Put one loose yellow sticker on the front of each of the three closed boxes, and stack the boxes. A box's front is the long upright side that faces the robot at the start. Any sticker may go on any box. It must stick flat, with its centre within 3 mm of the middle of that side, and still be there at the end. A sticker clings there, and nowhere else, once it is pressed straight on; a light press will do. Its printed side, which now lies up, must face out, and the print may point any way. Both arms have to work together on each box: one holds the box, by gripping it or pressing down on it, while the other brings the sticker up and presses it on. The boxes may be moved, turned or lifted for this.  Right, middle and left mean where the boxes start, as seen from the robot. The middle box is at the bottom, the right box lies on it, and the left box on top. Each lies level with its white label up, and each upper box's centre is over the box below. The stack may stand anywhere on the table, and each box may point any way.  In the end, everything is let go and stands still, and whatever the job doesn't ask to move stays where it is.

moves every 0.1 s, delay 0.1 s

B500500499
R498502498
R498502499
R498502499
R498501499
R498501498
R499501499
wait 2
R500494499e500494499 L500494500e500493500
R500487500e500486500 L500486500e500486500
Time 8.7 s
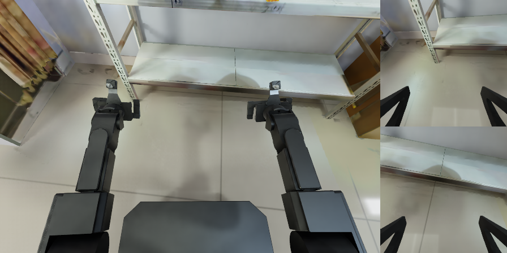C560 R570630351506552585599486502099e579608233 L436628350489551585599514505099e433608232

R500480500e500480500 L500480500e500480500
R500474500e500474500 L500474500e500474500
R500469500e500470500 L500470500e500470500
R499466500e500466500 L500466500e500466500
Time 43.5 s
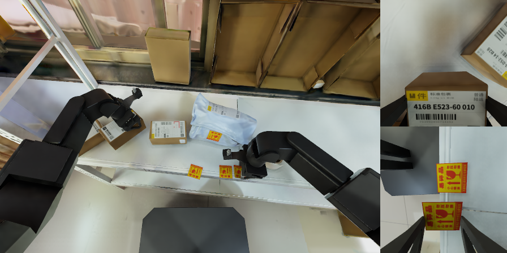C561 R545651291477596482519522596047e609590247 L444642339526595519568496427071e408591258

R482464530493523514500e509486517 L514451506500491494490
R485465531494521512500 L527458508499491493490
R482466532494523513500 L542465510500492492490e512501512
R476465531493524514500e499497510 L551475510499492491490e514500516
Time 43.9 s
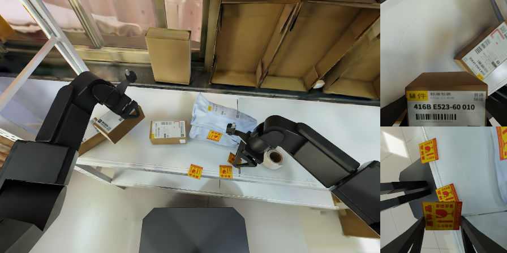C561 R539641299453586481545542578047e610588249 L452628341532593518579484441071e411593258

R470465530493523515500e497497512 L549479511499494495490
R471465527494520514500 L552482513499492492490
R471463529493522516500 L556485512499493492490e526502519
R466460529493523518500 L549487510498493493490e518497519
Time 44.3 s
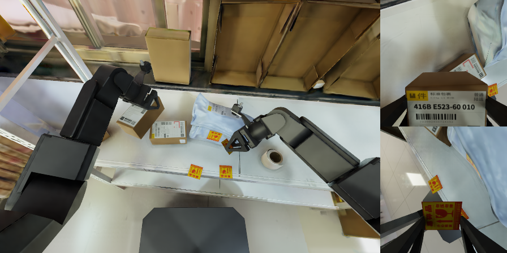C561 R530631309432573489559563550047e608589250 L471625344539590518585473454071e420595264

R467463525493523517500e483511501 L540487510499495495490
R468464524493523517500e481512500 L536487510500494495490
R471464525493521515500 L537490507499495495490
R465462525493522518500 L529492506499497496490e508493515
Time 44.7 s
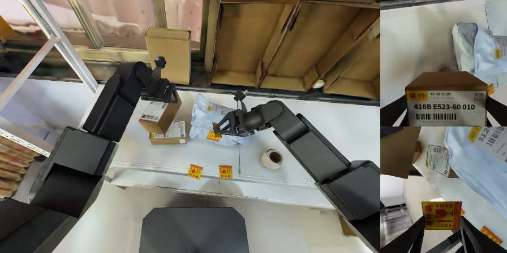C561 R520622318418557507557580516047e600595248 L484622346543588518586465463071e427595269

R464464524494523517500 L521493507500497498490e500489516
R467469521494520516500 L509495505500499501490
R469473519495518515500 L503496505
R472484517497512510500 L502497503
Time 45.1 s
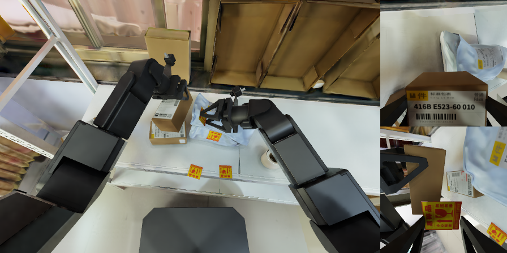C561 R508616326414544528542590490047e587603246 L490621347545587518586462467071e429593272

R472490513500506507500 L501495504e490490509
R480495512501503504500 L502494503e488488510
R486497510 L497495504502501503490
R493494509 L496495504
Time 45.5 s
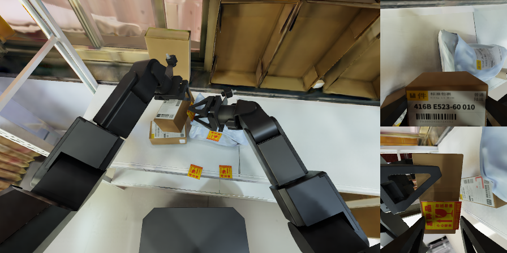C561 R501616328413539532536592485047e578606245 L491622348545587518586462468071e428592274

R495492507 L500495503
R495490506 L500495503
R496490506 L500495502
R496490506 L501496501
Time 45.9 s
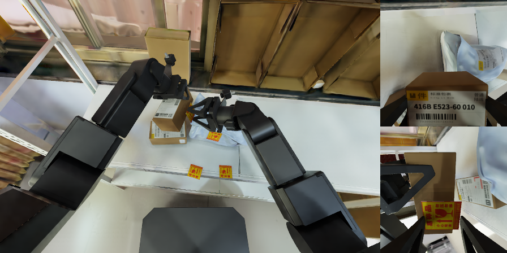C561 R500617328414539532536592485047e578606245 L491621348545587518587462467071e427591274

R496490506 L501498500
R497490506
R499493505
R500496502
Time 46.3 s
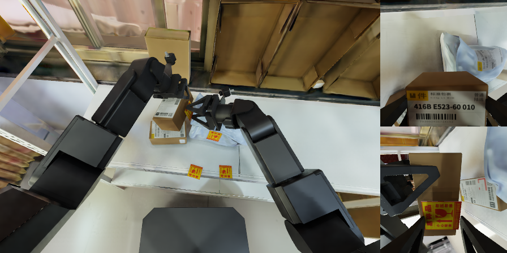C561 R499615329413538532535593486047e577606246 L491621348545587519586462467071e427591274

R500498501
R500498501
R500498500
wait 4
R499498503
R497497505
R496497505
R497501503
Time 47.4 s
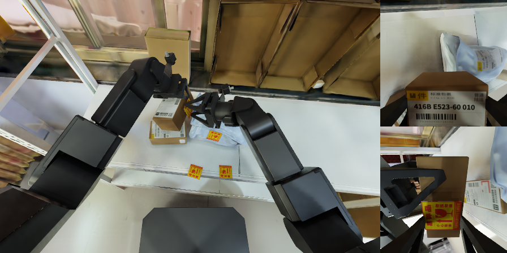C561 R498613331413537533535593488047e576606248 L491621348545587519587462467071e427591274

R499504501
R500504500
R500502500
R500502500
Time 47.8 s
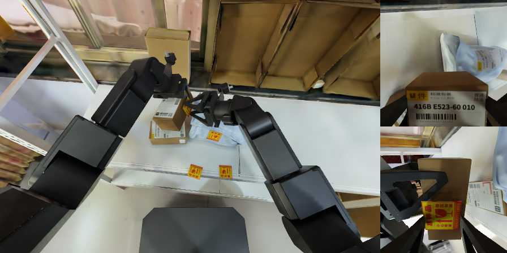C561 R498614331413537533535593487047e576606248 L491621348545587519587462467071e427591274

R500502500
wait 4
R499501499
R498502498
R498503498
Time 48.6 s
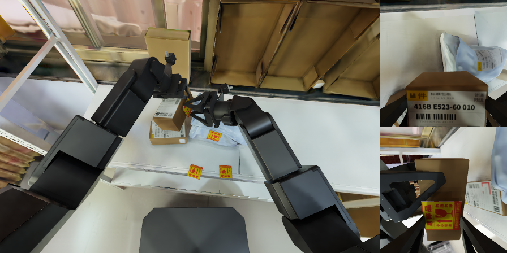C561 R498614331413538533535593487047e576606248 L491621348545587519587462467071e427591274

R498503497
R499503497
R499502498
R499501498
R500501498
R500501498
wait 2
R499500499
hold
R497501499
R495502498
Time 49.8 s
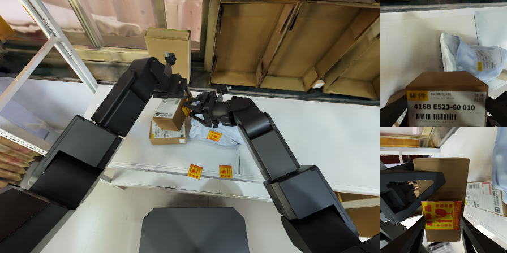C561 R497615331413537533535593487047e575606248 L491621348545587519587462467071e427591274

R493504499
R492505500
R493504501
R494503501
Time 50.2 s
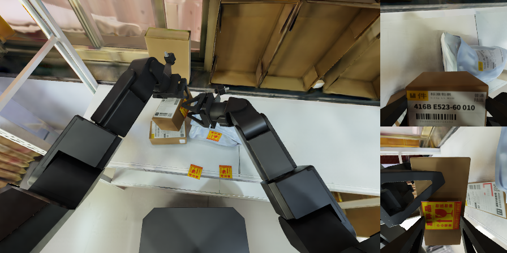C561 R495616331413537533535593487047e574606248 L490621349545587519587463467071e427591274

R496503500
R497503499 L502499499
R497502498 L502499499
R497502499 L502499499
R497502499 L502499500
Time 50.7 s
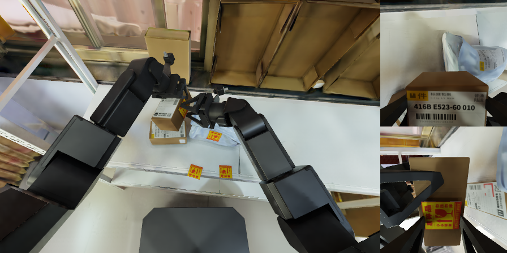C561 R495616332413537533535593487047e573606248 L490621349544588519587463468071e426591274

R497502498 L502499500
R498502498 L502499500
R498501498 L502499499
R498501499 L502499499
R498501499 L502499499
R497501499 L502499500
R497501498 L502499499
R497501498 L502499499
R498501498 L502499500
R498501498
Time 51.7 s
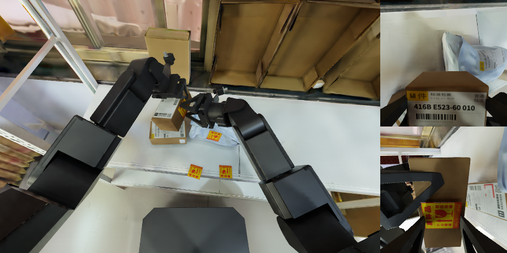C561 R494616332413537534535593487047e573606249 L490621348544588519587463468071e426591274

R498500499
hold
R498499499
R499500498
R500499498
R502497498
R502497499500500500537
R502497499500500500537 Le495495503
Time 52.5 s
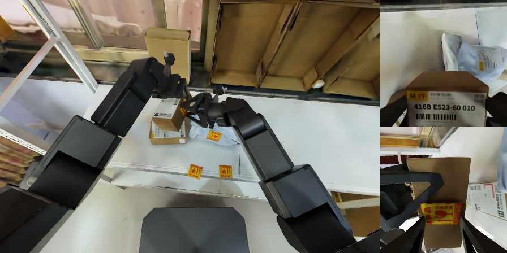C561 R494617332413538533535593487060e573606249 L491621348545587519587463468071e427591274

R502497500501500500524 Le494495503
R503496501501500500505 L495499500
R505495503 L492502500
R505495503 L492503500
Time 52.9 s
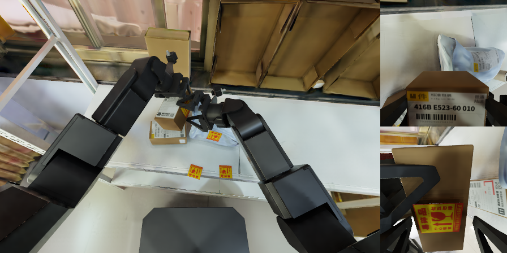C561 R493617331413538531536592486083e573606249 L493620349546586519586461467071e426590275

R505495503 L493503500
R506496501 L494503500
R508495500 L495502500
R516492498502500499500 L498501500
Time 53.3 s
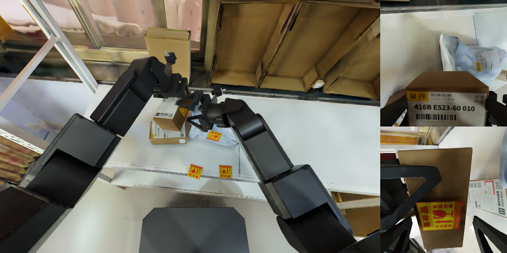C561 R493617330413538531536592487083e574606249 L491620349545587519586462467071e425590275

R522490495502499498500 Le491492505
R527497487506490491500 L492503498500499501490e485490503
R529505482509483484500 L482502499501498505490
R523516478510479479500 L468503497502494505490
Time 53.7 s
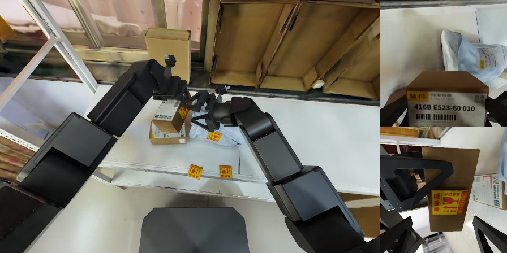C561 R500617324413545522545589496083e580604250 L487622348542589519588465469071e421588275

R513513479511478480500 L460507492502494506490
R508515478510477480495 L450513487502492508490
R509519476510477480495 L444517486501490508490e465493477
R509520478510478480495 L447514487501491507490e466490479
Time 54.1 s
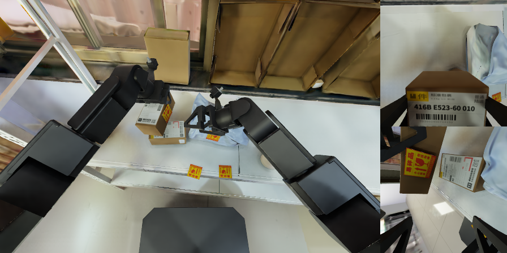C561 R502623315425566503564572528078e590597257 L468626345529592527595476478071e411586269

R509520477509478480500 L449513487501493508490
R507519478509477481500 L458514489502493507490
R507519479510477481500 L463519488501493506490
R509521480510478480500 L466524489500493506490
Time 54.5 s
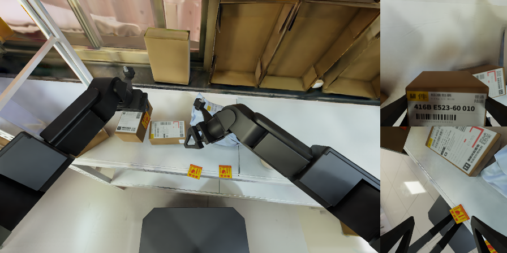C561 R502632306447584492566548558077e592592265 L450632342516594531598488486071e402584262

R509522479509478481500 L467526493500493506490
R508523481509477481500 L475530495500493505490
R507524482509478480500e492483529 L480534494499493505490
R505524486508479482500e487482531 L489534493498494504490
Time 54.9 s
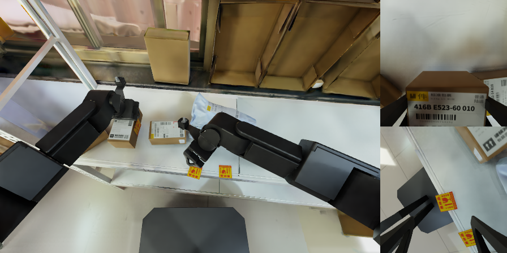C561 R504641297475596491552522583077e589589273 L439641341505594535600497494071e400585258

R506525490508479482500 L496532495499495503490
R502525494506484485500 L504529494498497500490
R499525495505486488500 L504527493497498499490
R501525500503493493500e484494513 L501522495
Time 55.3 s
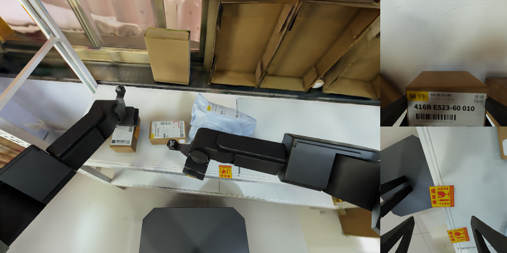C561 R505651293497600498531503595077e584585280 L438650341500594535600500498071e403587257

R504526503501499497500e490495509 L501519495
R506520505 L504515495
R504514503 L505512495
R500507501 L505509495
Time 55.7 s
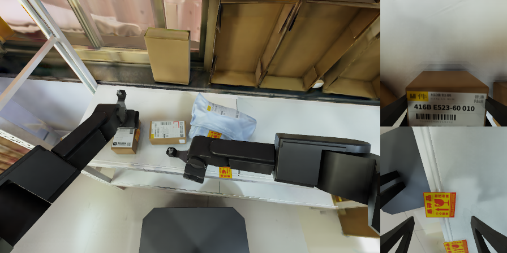C561 R506658294499600499530502595077e580585283 L437654341500594535600501499071e404588258

R500502501 L504507496
L503506496
L504506496
L504505496
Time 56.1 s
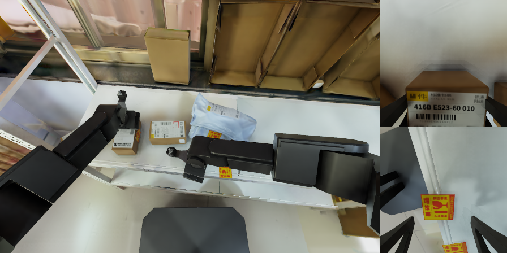C561 R506659294499600499530502595077e580585283 L437655341500594534600500499071e404589258

L502503498
L502503497
L502503497
L502502498
L502502497
L502502497
L502502498
L502502498
L501501498
L501501498
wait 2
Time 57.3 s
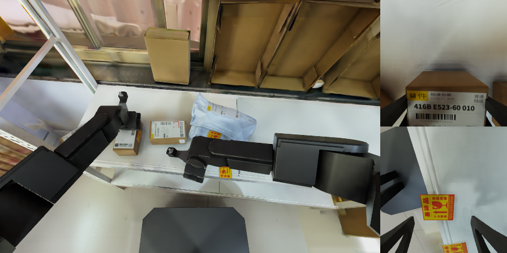C561 R506659294500600499530501595077e579585283 L438655340501594534600500499071e405589257

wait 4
L499499500500500500530
L498499500500500501530
L498498502501500501522
L497493506
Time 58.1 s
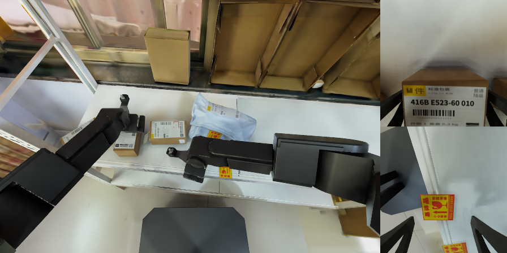C561 R506659294500600499530501595077e579585283 L439657338501595533600499498099e405589257

L496493506
L497493506
L497495504
R498502499 L498488503
R497505498 L498479502
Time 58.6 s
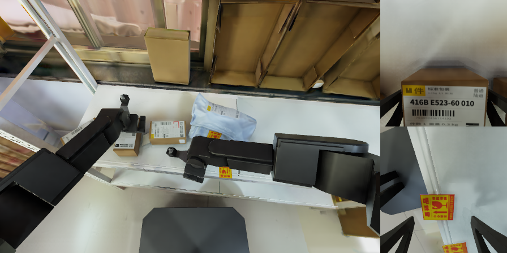C561 R506659294500600499530501595077e579585283 L439657338500595532600500499099e404589257

R496507498 L500463504503507499500
R497508496 L499452505504513498500
R499509496 L499450506505520498500
R501509496e496497504 L504453507507526497500
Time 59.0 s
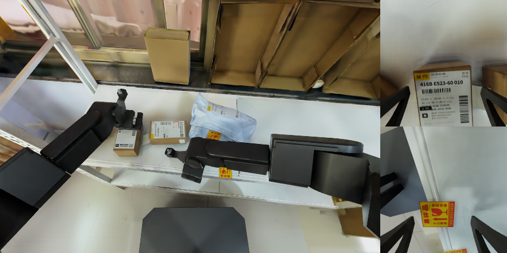C561 R504662294499600500530501595077e577585283 L439644338509594533598498481099e397583256

R502507498e497496505 L509458502506528497500
R502504498 L512463498505528497500
R500500500 L500500500500500500500 B500500500
R500500500 L500500500500500500500 B500500500
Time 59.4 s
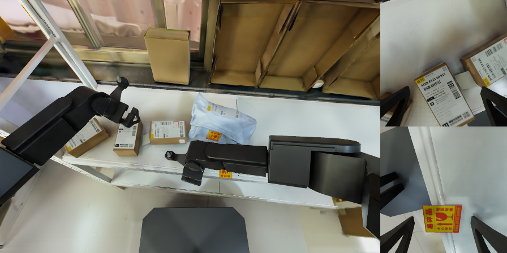C561 R504663293500600499529501596077e577586283 L440631340519592536591498458099e390576257

L512500493499509497500
L503497497500503500500
L497498499
L499498499
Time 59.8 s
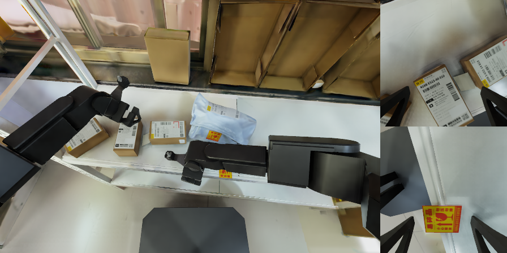C561 R504664293500600499529501596077e576586283 L443633338524591532587494452099e390576257

L499499499
L498498493501498500500
L497499488502495500500
L495500473505488500500
L494500464507482500500
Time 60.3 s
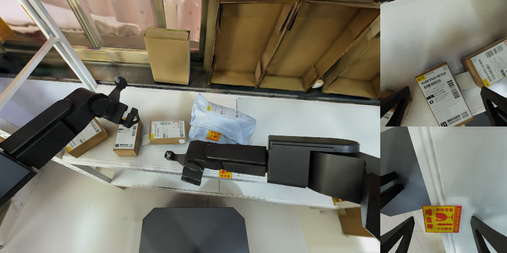C561 R504664293500600499529501596077e576586283 L441632335518590539593498462099e389577251

L499500457506483499500
L501499462507484498500
L501501470507486498500
Re500495505 L502507473505487498500
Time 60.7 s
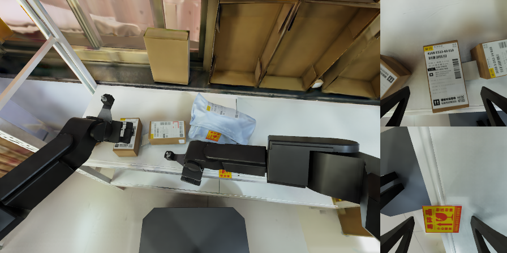C561 R504664293500600499529501596077e576586283 L436634320505586551599502487099e388582237

R501501500e500494505 L506515483503491498500
R502501499 L507520491502495498500
L502519498501496499500e513513491
R501501500 L498522497498497500500
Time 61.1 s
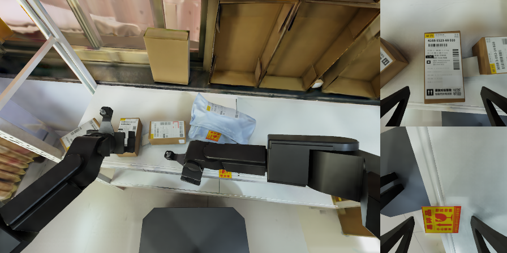C561 R504664293500600499530501596077e576585284 L438639316502583556600501496099e392586231

L497517498
L497512498
L499508498
R502501501 L500506498
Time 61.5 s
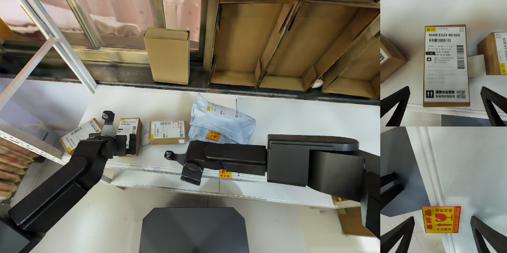C561 R504664293500600499530501596077e576585284 L437642316500583555600501498099e393588230

R502501501 L501505498
R502501501 L500504498
R501501501 L501504498
R502501501 L501504498
R502501501 L500503498
R502501501 L499502499
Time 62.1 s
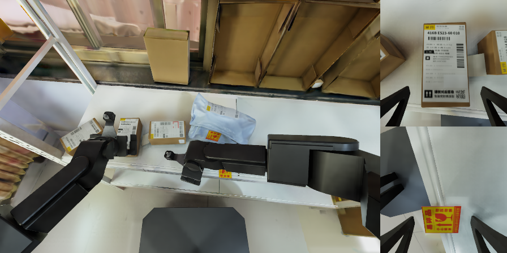C561 R503664293500600499530501596077e576585284 L438644316501584554600501498099e394588229

R502501501
R502501501
R502501501
R502501501
R502501501500500500495 L500501501
R501501501500500501495 L501503501
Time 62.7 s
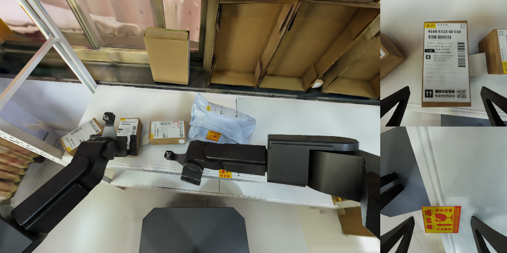C561 R504664294499600499530501595075e576585284 L438644316500584555600501498099e394589229

R502501501500500500495 L501508501
R502501499500500500495 L501513502500500499500
R502501499500500500495 L500517501
R501501498499499500495 L499518500
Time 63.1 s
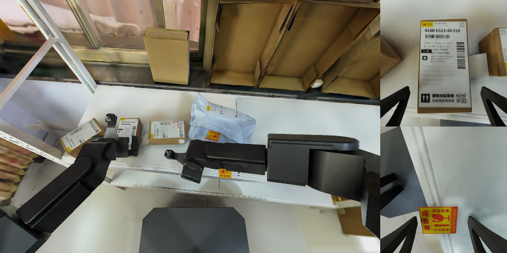C561 R503664294499600500530500595067e576585284 L438648317501583555600500498099e396590229

R502500498499499500495 L499516499
R502500498500500500495 L500515499
R502501497500500500495 L501512499
R501500496499499500495e499495505 L501510499
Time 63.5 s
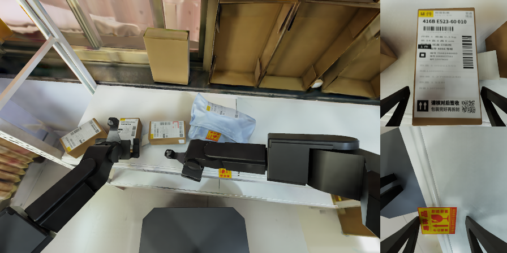C561 R503664295499600500530500595060e576584285 L437654317500583555600500499099e397591229

R501500496499499500495e499495505 L502506499
R502501496499499499495 L502504499
R502501496500499499495 L503502499499501499460
R501500496500499500495 L503501499499501499460
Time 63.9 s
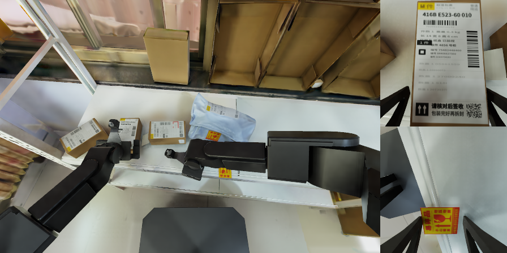C561 R504664295499600500530500595053e575583286 L437655317501584555600500499085e398592229

R500500495499500500495 L502500500500500500470
R501501495499500500495 L501500500500500500485
R500501495499499500495 L502500500500501500485
R501501495499499500495 L501500500500500500485
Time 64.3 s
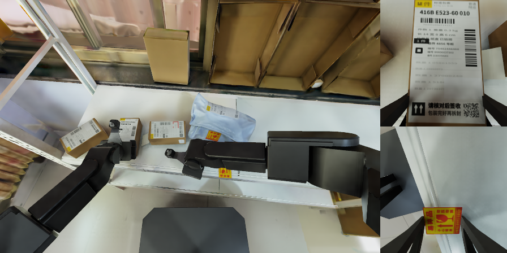C561 R504664295499600501530500595048e575583286 L437656317501584555600499498071e398592229

R500501496499499500495
R500501496499499500495
R500500496499500500508
R501501496
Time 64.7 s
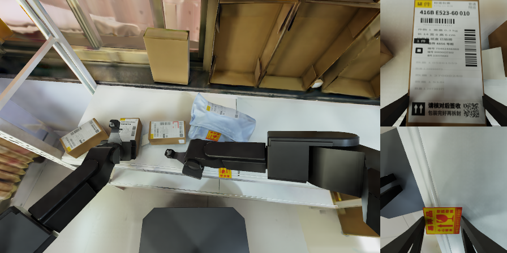C561 R504664295499600500530500595047e575583286 L437656317501584555600500498071e398592229

R500501496
R500501496
R500501496
R501501496
R501500496
R501501496
R500501496
R499493496499501501500 L501496500
R500487496498502502500 L500491500
R497474498496509509500 L502478500499503498490
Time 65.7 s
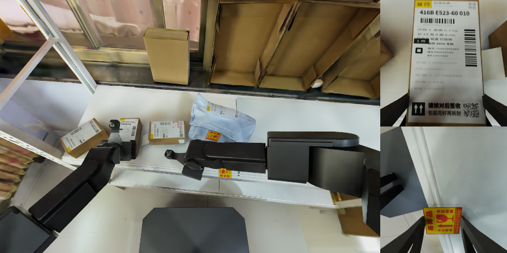C561 R502663292498600498529503596048e578584285 L438655316501584554600500499071e397591229

R501466507494517514500 L503466501500505496490
R506460514493522517500 L506453507503506494490
R505458516493523518500 L510445511503507493490
R503457518494523519500 L519445515504507492490
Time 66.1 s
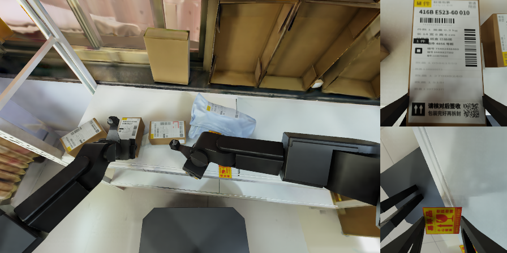C561 R503650293475596489551523583048e587584280 L442646313512587547599490492071e394588230

R504458520494523519500 L524446519505507492490
R506460524494523518500 L533452522506507492490
R508461528494523518500 L538457521506507491490
R509463531493523518500 L544465518503507490490
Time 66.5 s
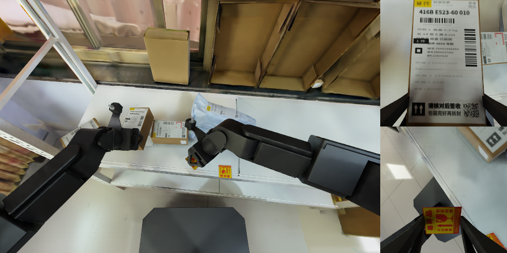C561 R502636298447584489565549559048e597585272 L453633318526585546597480483071e394588235

R512466534493524517500 L546470515503508491490
R513469536494524516500 L542472515503507492490e521512518
R513469535494523517500e507509476 L537473514503506492490e520511517
R512470536493523517500e502512476 L532476514504505492490
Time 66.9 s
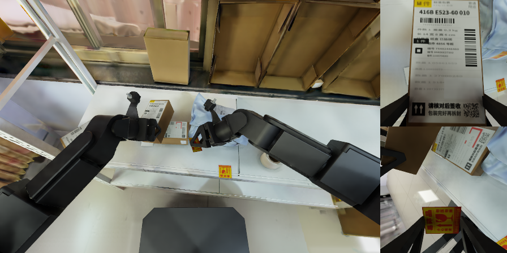C561 R505625309426567499564571530048e602587263 L471627320540582540591469474071e401592242

R510470538492525518500 L524478515503504494490
R506471538493524517500 L517483513502503496490
R500471537493523518500 L516485510502502497490
R493477532494520517500 L509488508502501498490
